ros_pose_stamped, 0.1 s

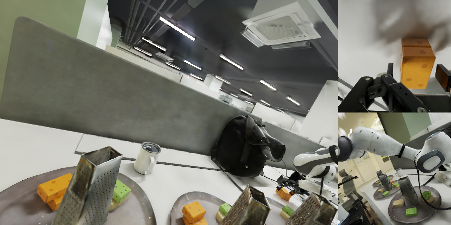R 627 -559 36, 28 -22 -93, 62 79 0, 66. Camera 312 513 346, 88 -45 -16, -37 -86 36
pose: {position: {x: 0.6269, y: -0.5587, z: 0.0360}, orientation: {x: 0.320, y: 0.929, z: -0.061, w: 0.173}}
gripper: {position: 0.0659}

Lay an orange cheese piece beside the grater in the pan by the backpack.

pose: {position: {x: 0.6262, y: -0.5583, z: 0.0379}, orientation: {x: 0.320, y: 0.929, z: -0.061, w: 0.173}}
gripper: {position: 0.0254}
